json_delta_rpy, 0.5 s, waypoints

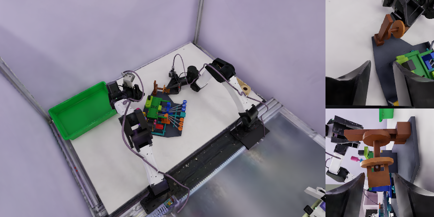R 462 -90 61, 32 95 -1, -1 0 -100, 52. L 496 85 135, 28 -91 -31, -90 -36 25, 43. Camera -167 411 1055, 45 -33 -83, -60 -80 0

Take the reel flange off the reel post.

{"right": {"position": {"x": -1.0, "y": -1.7, "z": 1.7}, "rotation": {"roll": 0.2, "pitch": -1.0, "yaw": 1.0}, "grip": 0.59}, "left": {"position": {"x": 0.1, "y": 0.0, "z": 0.0}, "rotation": {"roll": 0.0, "pitch": 0.0, "yaw": 0.1}, "grip": 0.51}}
